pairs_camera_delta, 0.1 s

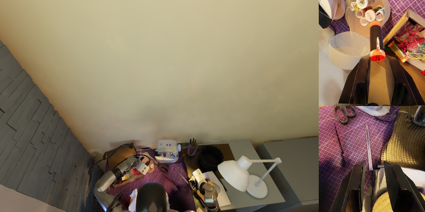R 204 449 931, -36 5 93, 85 -39 35, 22. L -129 382 1006, 16 42 89, -59 77 -25, 16. Camera 1122, -3 -69 -72

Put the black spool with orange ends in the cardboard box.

R: position x=-6 y=+2 z=+16 rotation rx=-0.9 ry=+0.8 rz=-1.4 grip=-1 | L: position x=-7 y=+3 z=-5 rotation rx=-2.8 ry=+0.8 rz=-11.5 grip=-16
